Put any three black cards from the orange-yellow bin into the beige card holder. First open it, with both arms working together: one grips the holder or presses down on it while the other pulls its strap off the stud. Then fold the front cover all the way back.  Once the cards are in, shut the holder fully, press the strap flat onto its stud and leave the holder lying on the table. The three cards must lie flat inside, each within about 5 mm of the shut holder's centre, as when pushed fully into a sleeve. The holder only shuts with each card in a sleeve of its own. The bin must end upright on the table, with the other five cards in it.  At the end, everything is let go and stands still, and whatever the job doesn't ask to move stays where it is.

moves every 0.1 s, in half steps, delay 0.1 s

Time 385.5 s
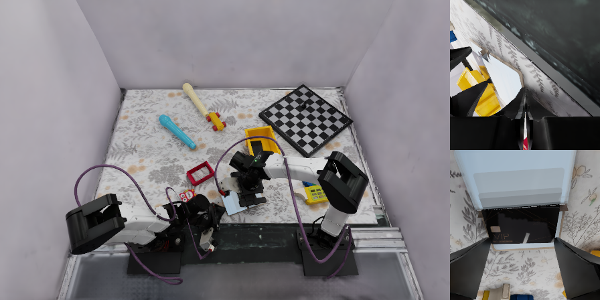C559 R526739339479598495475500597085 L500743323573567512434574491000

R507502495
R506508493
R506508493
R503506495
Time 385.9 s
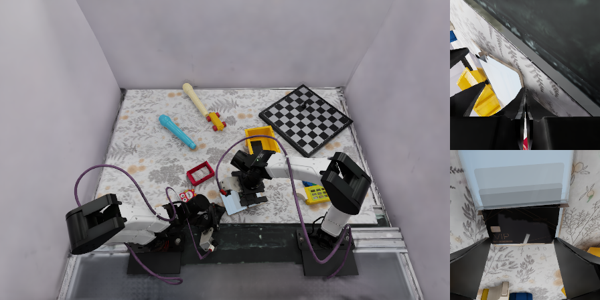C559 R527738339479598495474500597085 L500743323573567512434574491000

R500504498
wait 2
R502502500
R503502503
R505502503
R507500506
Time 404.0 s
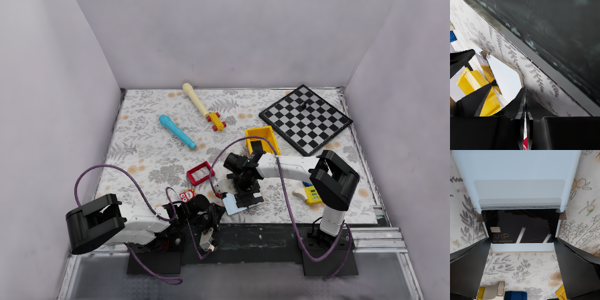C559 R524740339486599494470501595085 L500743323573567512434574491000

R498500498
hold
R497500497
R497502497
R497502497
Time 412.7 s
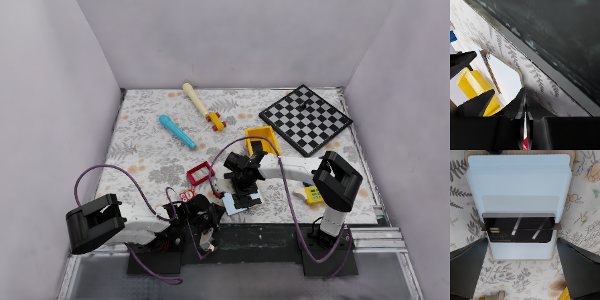C559 R520739337476597491469501595092 L500743323573567512434574491000

R499506496
R499506496
R501506496
R500506498
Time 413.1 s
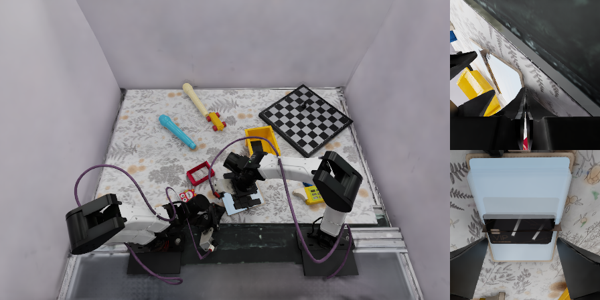C559 R519739337476597491469501595092 L500743323573567512434574491000

R502504498
hold
hold
hold
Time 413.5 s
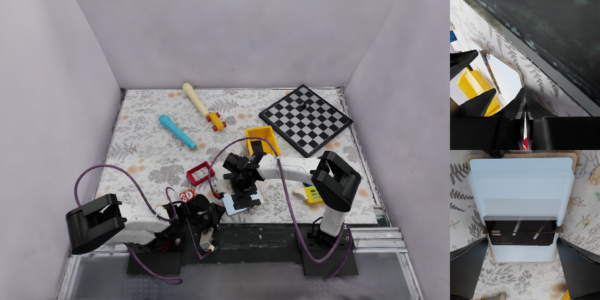C559 R520740336477597490470502595092 L500743323573567512434574491000

R500502500
hold
R500504498
R500504498
R500506500
R498506500
R498506502
R498506500
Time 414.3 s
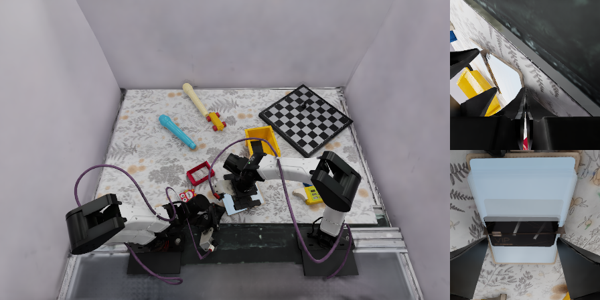C559 R520741336477597490470502595092 L500743323573567512434574491000

R500506500
R500506500
hold
hold
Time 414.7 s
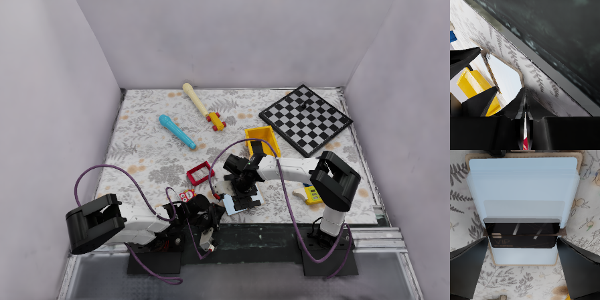C559 R520741336477597490470502595092 L500743323573567512434574491000

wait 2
R500500502
R499500504
R499500506502498502500
R498500508
R498500508502498502495
R498500508502498502495
R498500508502498502494
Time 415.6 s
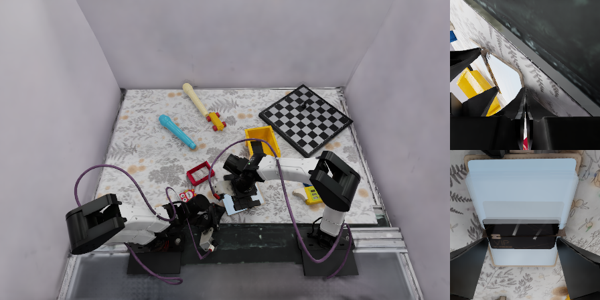C559 R520742336476597491470502595089 L500743323573567512434574491000

R501500506502498500494
R501500506502498500495
R501500504
hold
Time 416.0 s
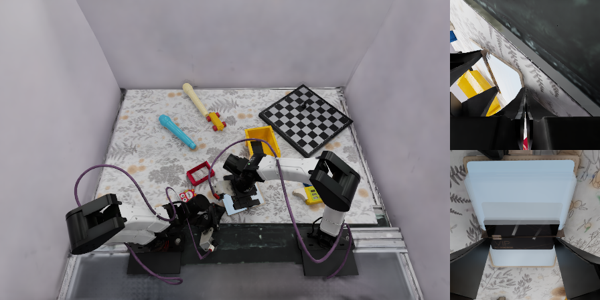C559 R519742336476597491469501595085 L500743323573567512434574491000

hold
R500500502500500500507
hold
hold
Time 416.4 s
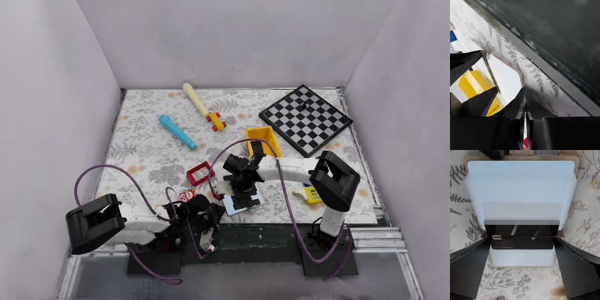C559 R519742336476597491468501595085 L500743323573567512434574491000

hold
R498500500
R496500499
R496500499
R494500499
R494500499
R492498498
R492498500
R490498500
R488498499
R486498499
R486498497
R484498496
R484498496
R484498496
R484498496
R484498496
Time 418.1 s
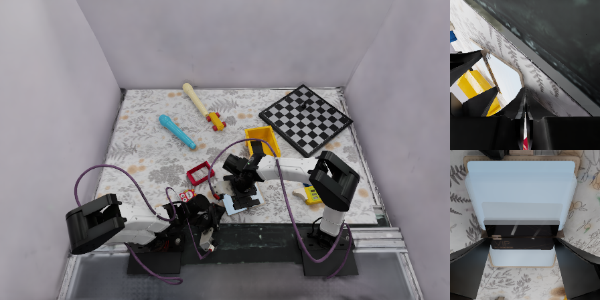C559 R519742336477597491468502595085 L500743323573567512434574491000

R484498496
R486498497
R488498497
R490498498
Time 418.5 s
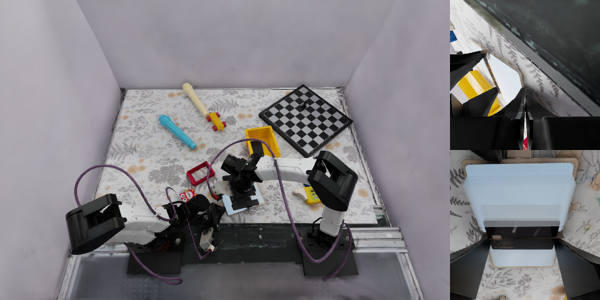C559 R519742336478597492470501595085 L500743323573567512434574491000

R490498498
R492498498
R492498498
R492498498
R494498501
R496498501
R496498501
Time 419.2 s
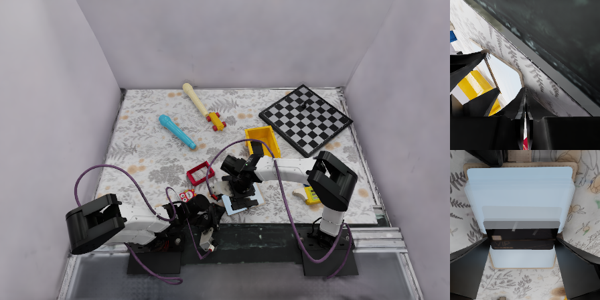C559 R518742336477597491470501595085 L500743323573567512434574491000

hold
hold
hold
R500498502500498500514
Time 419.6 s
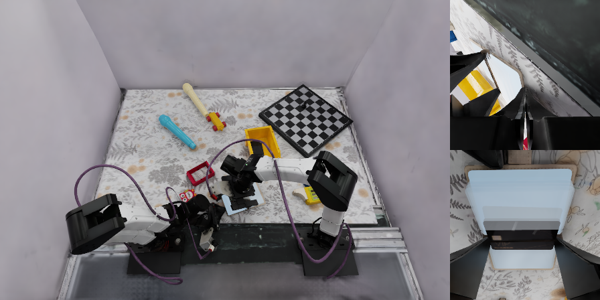C559 R517742336476597491470501595085 L500743323573567512434574491000

R500498502500498500508
R500498502500500500506
R510500502
R510500502
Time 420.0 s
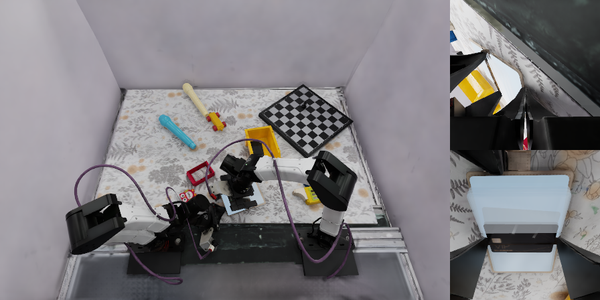C559 R516742336474596490469502595091 L500743323573567512434574491000

R510500502
R510500502
R510500502
R510496502
R510492502
R510488502
R512486503
R514476503
R516470504
R518458504
R519450504
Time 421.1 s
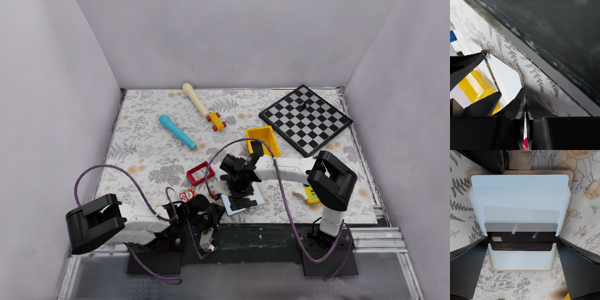C559 R516741336475596490469502595091 L500743323573567512434574491000

R519454504
R518464502
R516474502
R516480502
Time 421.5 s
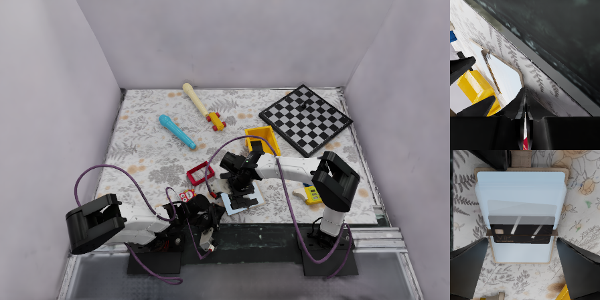C559 R516737336475596490468502595091 L500743323573567512434574491000

R516480504
R514480503
R511482505
R505486503
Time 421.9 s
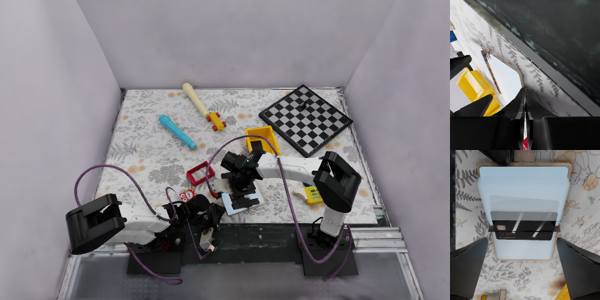C559 R518736336476596489468503595091 L500743323573567512434574491000

R503494503
R503500503
R503504503
R502504502
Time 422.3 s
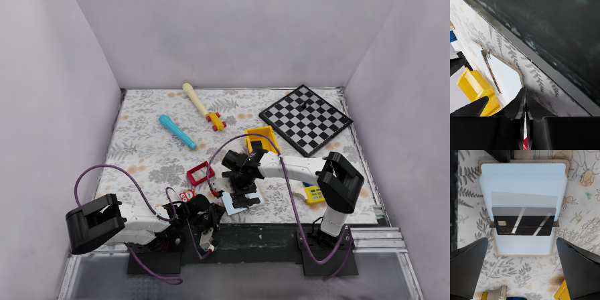C559 R518734336476596490469502595091 L500743323573567512434574491000

hold
hold
hold
hold
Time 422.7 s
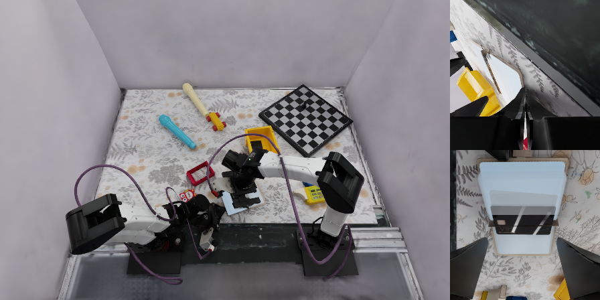C559 R518734336476597490469502595091 L500743323573567512434574491000

R500502500496514499500
R500502500490530498500
R502500500484544496493
R500500500482554496493
R501502496479556495491
R501508488475558492500
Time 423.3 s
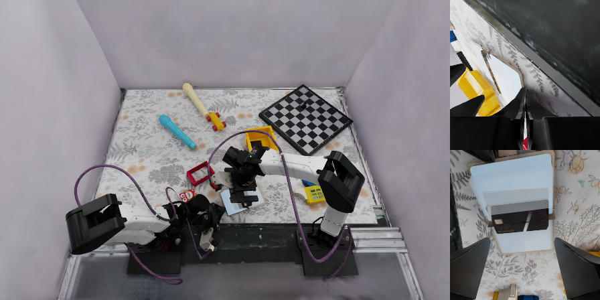C559 R518733338474596492486504599085 L500743323573567512434574491000

R501510486473558492494
R502510484471560493500
R502508484471560493494
R502508484470560495500
